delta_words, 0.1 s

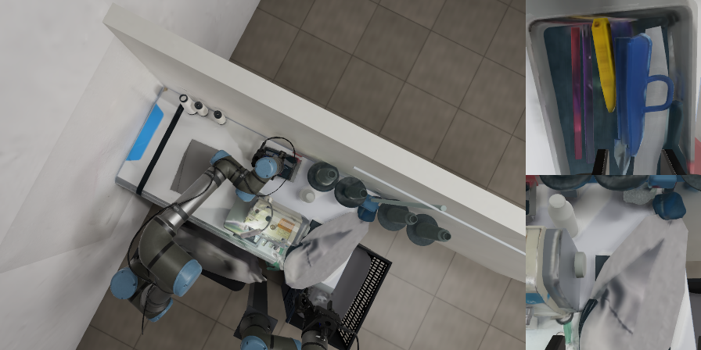R 191 1041 -376, 23 88 42, 88 -1 -47, 88. L 79 1366 108, 22 97 13, 43 -22 88, 38. Camera 1615, 0 100 4, 100 0 0

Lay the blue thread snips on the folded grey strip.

L right 3 down 14 away 3 tipaway 1 tipright 1 open 1
